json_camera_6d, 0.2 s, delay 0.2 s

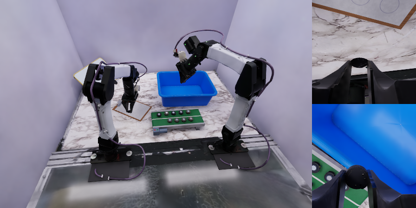R 162 -147 879, -40 34 85, 72 -46 52, 28. L -158 32 884, -1 76 65, 99 11 -11, 22. Camera 710, 0 -73 -68
{"right": {"position": [0.162, -0.147, 0.879], "rotation": [-0.569, -0.820, 0.065, 0.719, -0.458, 0.524], "gripper": 0.028}, "left": {"position": [-0.158, 0.032, 0.884], "rotation": [0.157, -0.641, 0.751, 0.988, 0.109, -0.113], "gripper": 0.022}}

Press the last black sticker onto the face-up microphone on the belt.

{"right": {"position": [0.128, -0.102, 0.845], "rotation": [-0.590, -0.806, 0.050, 0.698, -0.478, 0.533], "gripper": 0.015}, "left": {"position": [-0.173, 0.029, 0.856], "rotation": [0.338, -0.622, 0.706, 0.941, 0.226, -0.251], "gripper": 0.012}}
